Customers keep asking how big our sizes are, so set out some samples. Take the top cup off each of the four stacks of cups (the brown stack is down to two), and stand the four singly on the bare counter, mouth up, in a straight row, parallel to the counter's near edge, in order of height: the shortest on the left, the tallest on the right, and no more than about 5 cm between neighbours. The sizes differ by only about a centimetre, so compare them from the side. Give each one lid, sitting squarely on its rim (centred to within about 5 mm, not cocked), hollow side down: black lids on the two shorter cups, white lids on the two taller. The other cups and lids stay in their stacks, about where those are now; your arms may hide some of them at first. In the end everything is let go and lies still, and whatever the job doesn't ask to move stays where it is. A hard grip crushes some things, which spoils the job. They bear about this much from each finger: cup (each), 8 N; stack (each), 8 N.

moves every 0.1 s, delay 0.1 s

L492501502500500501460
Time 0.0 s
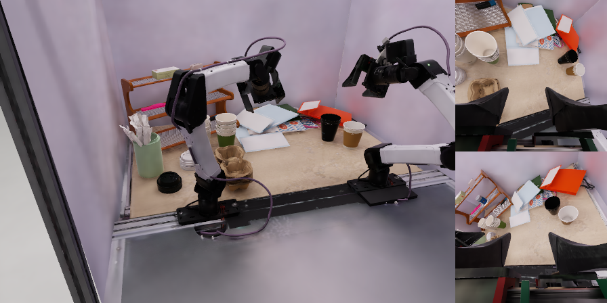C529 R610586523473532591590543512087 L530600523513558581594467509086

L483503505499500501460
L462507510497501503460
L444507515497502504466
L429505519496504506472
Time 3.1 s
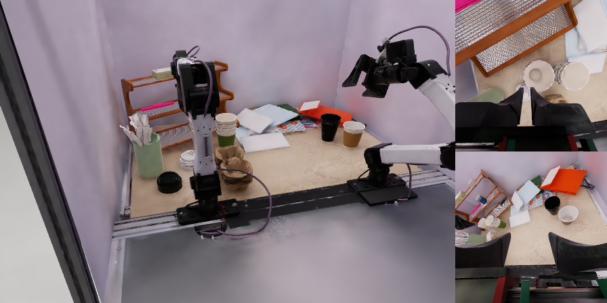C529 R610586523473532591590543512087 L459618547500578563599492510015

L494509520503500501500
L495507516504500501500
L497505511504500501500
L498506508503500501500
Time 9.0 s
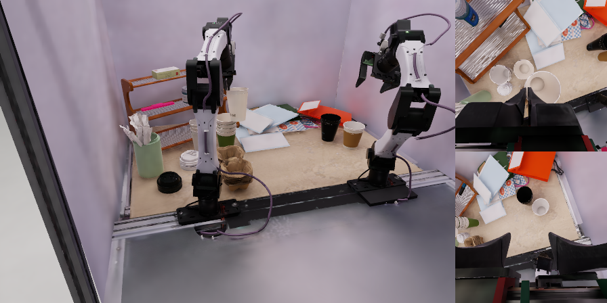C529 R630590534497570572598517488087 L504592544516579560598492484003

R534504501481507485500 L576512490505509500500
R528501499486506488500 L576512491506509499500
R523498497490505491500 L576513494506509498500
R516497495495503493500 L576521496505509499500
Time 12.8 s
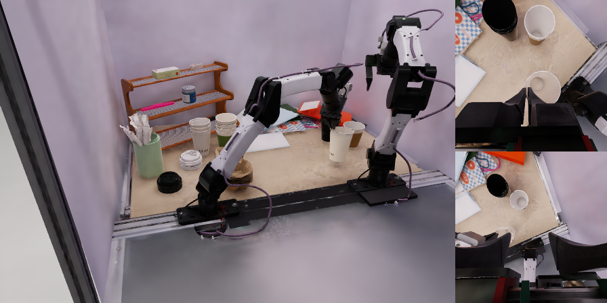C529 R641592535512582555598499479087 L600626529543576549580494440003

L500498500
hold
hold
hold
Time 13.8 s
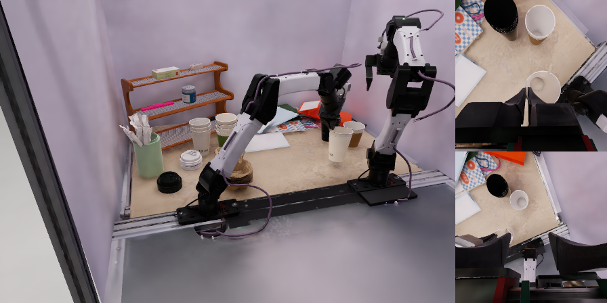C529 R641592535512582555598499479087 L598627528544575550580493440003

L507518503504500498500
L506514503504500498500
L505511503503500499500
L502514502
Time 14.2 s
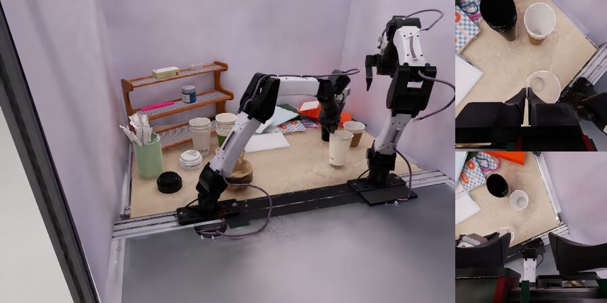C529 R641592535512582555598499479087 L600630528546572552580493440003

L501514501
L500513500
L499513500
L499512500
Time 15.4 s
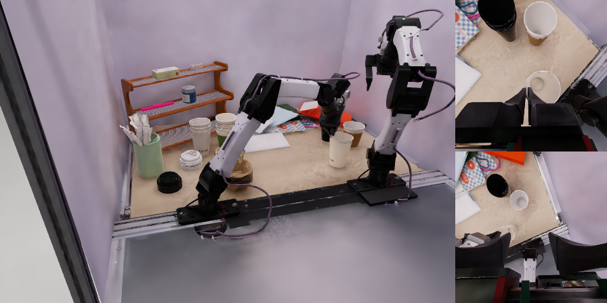C529 R641592535512582555598499479087 L600633528546571553580493440003

L499503500
L499503500
L499503500
L500502500
L500502500
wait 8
L500501500500500500512
L500502500500500500512
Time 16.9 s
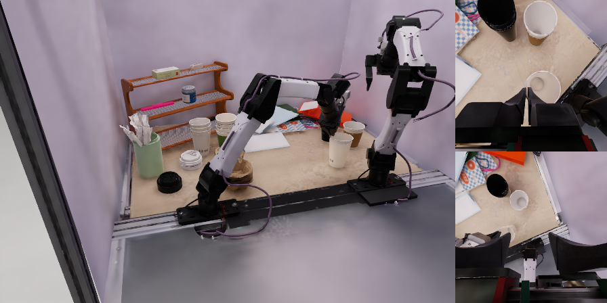C529 R641592535512582555598499479087 L600633528546571553580494440005

L500502500500500500509
hold
hold
hold
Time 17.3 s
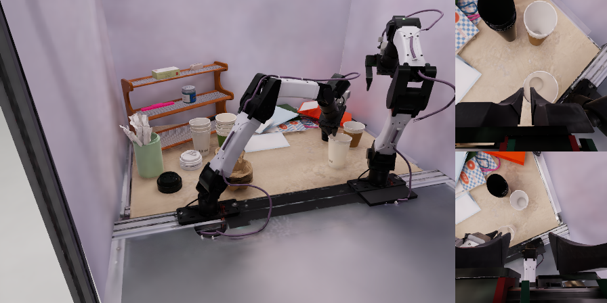C529 R641592535512582555598499479087 L600633528546571553580494440014

L500499500
L500497500
L500489500
L500482500
L495469501
L489462502499499501500
L464465504498498503500
L440469507497496505500
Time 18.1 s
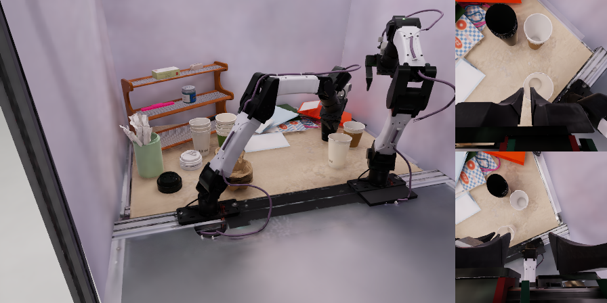C529 R641592535512582555598499479087 L600624529547570554580493440014

L417478509497495507500
L405476512497494506500
L405476512498494504500
L410480510498495504500
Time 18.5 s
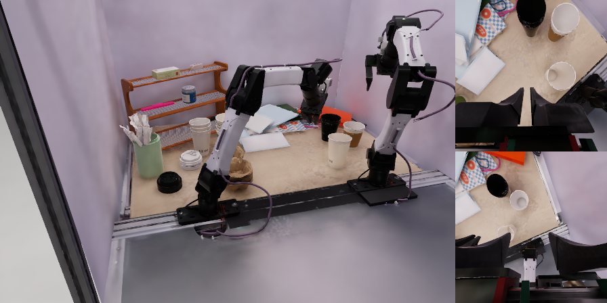C529 R641592535512582555598499479087 L574620534536575555585498447014

L412488507497496505500
L413493506496496505500
L412495505496497505500
L412494505496497505500
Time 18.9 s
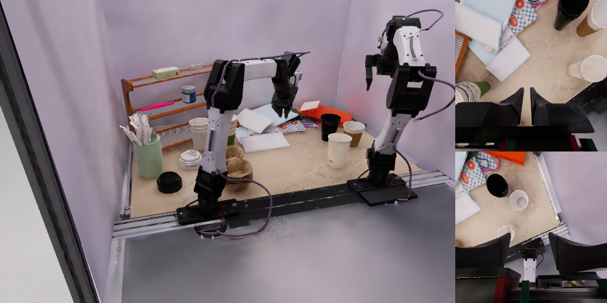C529 R641592535512582555598499479087 L546617540527577557589502455014

L413493504496498505500
L415493503495498505500
L424496500495500504500
L433498498495501503500
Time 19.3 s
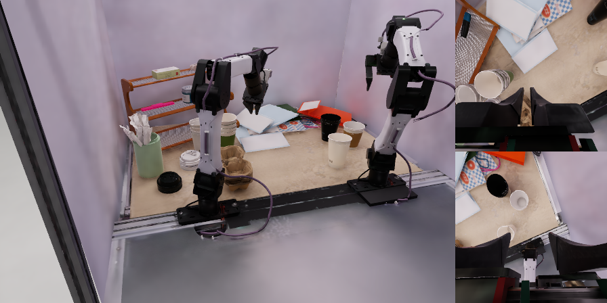C529 R641592535512582555598499479087 L518615546518580558593506463014

L452500494495503502500
L468499492496504500500
L485498490497505499500
L495497490498505498500
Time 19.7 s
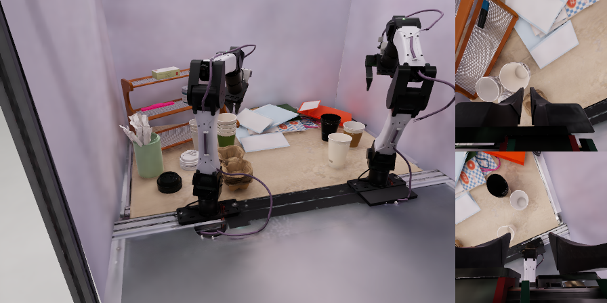C529 R641592535512582555598499479087 L504615547515582556593508464014

L501497489498504498500
L501497490498503498500
L500497490498502498500
L500497490498501498500
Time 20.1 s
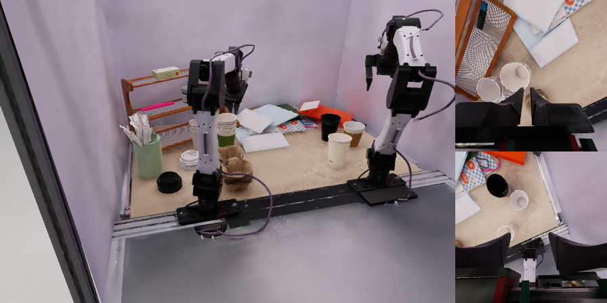C529 R641592535512582555598499479087 L504615547516582555592508461014

L500497491
L499499494
L499501497
L499502500
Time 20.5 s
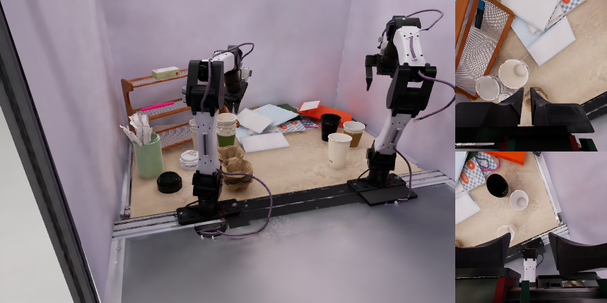C529 R641592535512582555598499479087 L504614544518582554592506460014

L500502501
hold
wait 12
L501502505
L502504508
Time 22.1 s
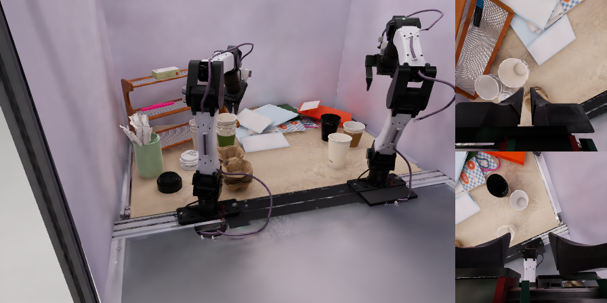C529 R641592535512582555598499479087 L504615544518582554592506460014

L504507515
L506508521
L507509524
L507508525504500499500
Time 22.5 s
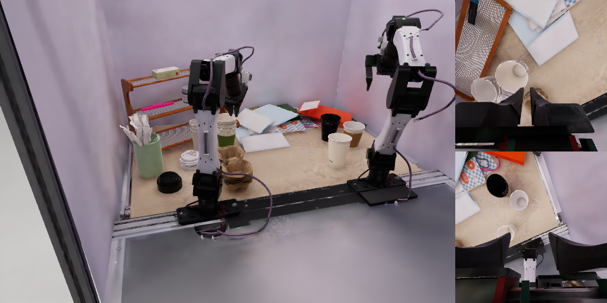C529 R641592535512582555598499479087 L505620548517584551592505460014

L505506519504500499500
L504504514505500499500
L503502510504500499500
L502504506504500499500
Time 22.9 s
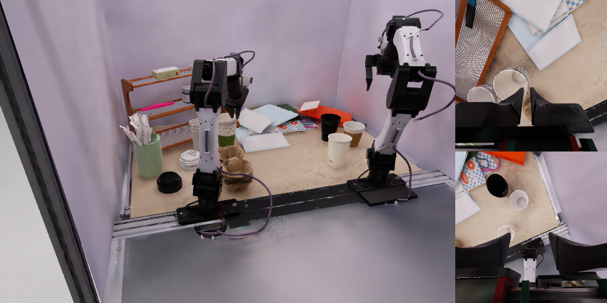C529 R641592535512582555598499479087 L506622552518583553592505460014

L500508503
L500511500
L500507500
L501503501
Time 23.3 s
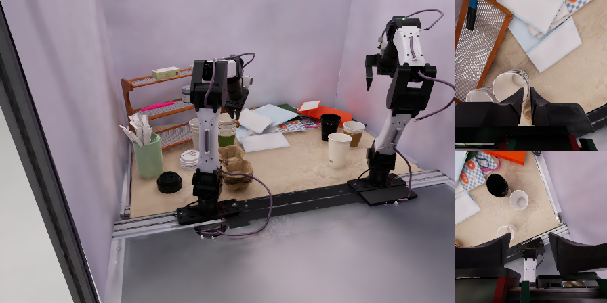C529 R641592535512582555598499479087 L506625552518583553592505460014

hold
hold
hold
L500502499
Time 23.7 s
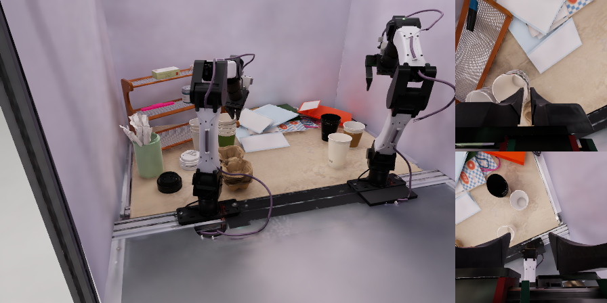C529 R641592535512582555598499479087 L506625553518582554592506461014

L500501498
hold
L500498499
L500496500
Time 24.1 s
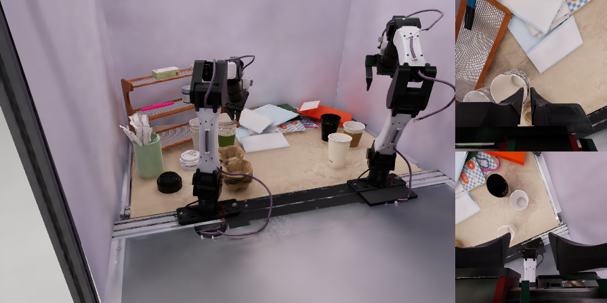C529 R641592535512582555598499479087 L506626553518582554592505460014

L500497500
L500496500
L500496500
L500496499
L500496499
L500496499
L500497500
L500498500
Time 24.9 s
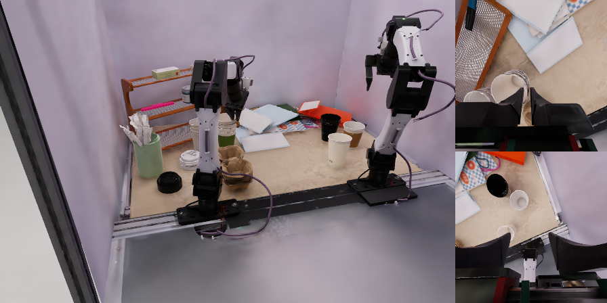C529 R641592535512582555598499479087 L506625553518582554592506461014

hold
hold
hold
L500500500499500500491
L500500500499500500491
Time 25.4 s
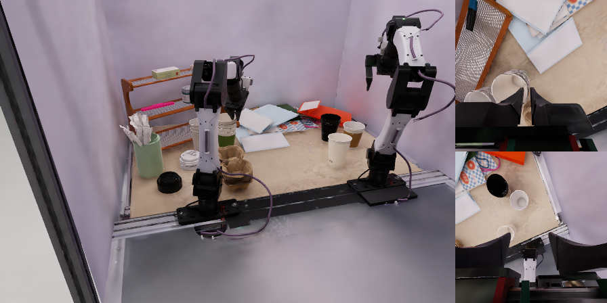C529 R641592535512582555598499479087 L506625553518582554592506461011

L500500500500500500495
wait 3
L500497500499500500507
L500494500
L500487500
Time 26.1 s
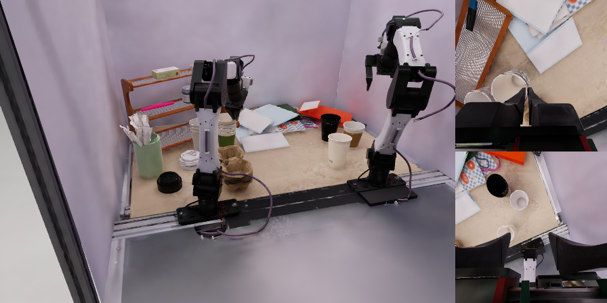C529 R641592535512582555598499479087 L506625552518582554592506461005

L500480501
L500470500
L500465499
L500460497
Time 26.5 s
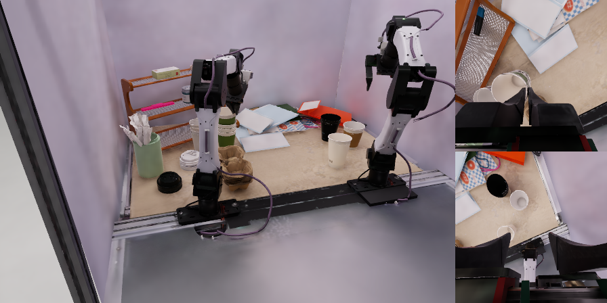C529 R641592535512582555598499479087 L506614554519580557592506461005

L500462496496500501500
L500473495493500502500
L499484494491500502500
L499501493490500502500
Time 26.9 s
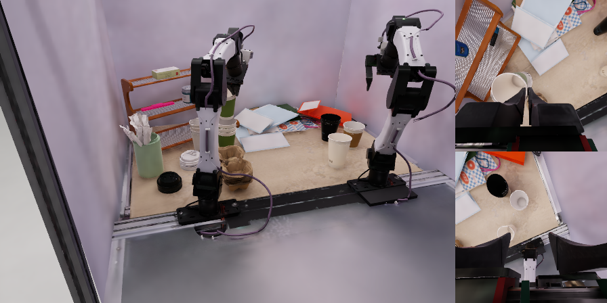C529 R641592535512582555598499479087 L506596555520577561592507461005

L499512493490500502500
L499518494491500502500
L500517498493500502500
L501514502495500501500
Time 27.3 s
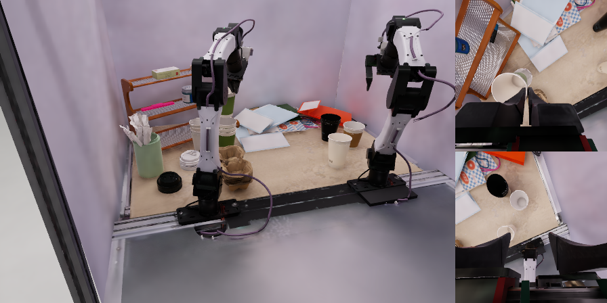C529 R641592535512582555598499479087 L506596552519580557592506461005

L502513503496500501500
L502512503496500501500
L501507502
hold
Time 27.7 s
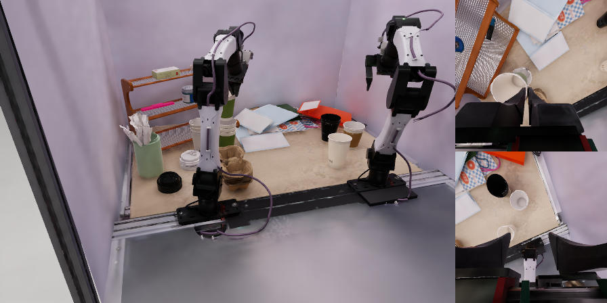C529 R641592535512582555598499479087 L506600553518583553592506461005

L501497500
L501496500
L500497500
L500498500
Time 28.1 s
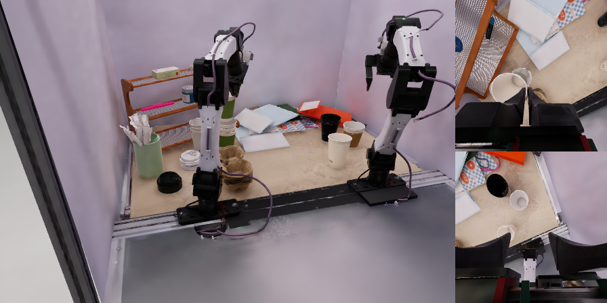C529 R641592535512582555598499479087 L506600553518583554592506461005

hold
hold
hold
R496503504499499500460 L502492498
R493506507499499500460 L504485497500501500500
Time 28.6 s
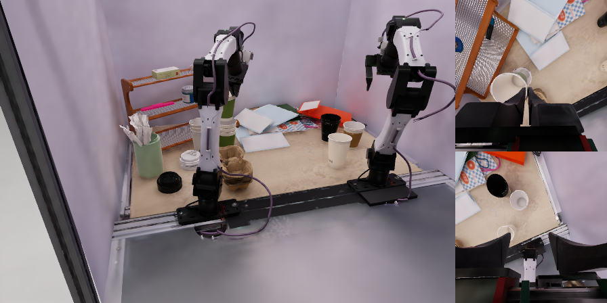C529 R641592535512582555598499479075 L506599553518582554592506461005

R485515515498497500460 L519483490500504500500
R479522523498496499467 L534488482499506500500
R473529532498494499471 L552508470496508501500
R470531539498494498485 L561520464496510501500
